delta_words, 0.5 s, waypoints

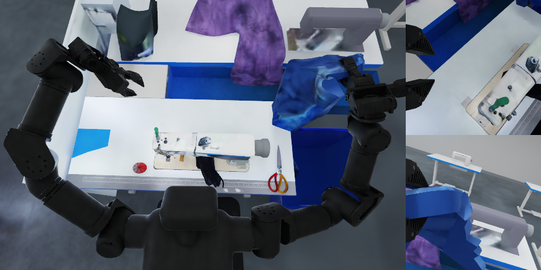R 506 716 502, 7 45 89, 27 85 -45, 38. L -265 772 449, 33 93 17, -70 36 -61, 39. Camera 1209, -1 95 31, 100 1 0

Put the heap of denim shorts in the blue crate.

R right 151 down 34 near 92 tipnear 1 cw 19 close 38 L right 0 open 1
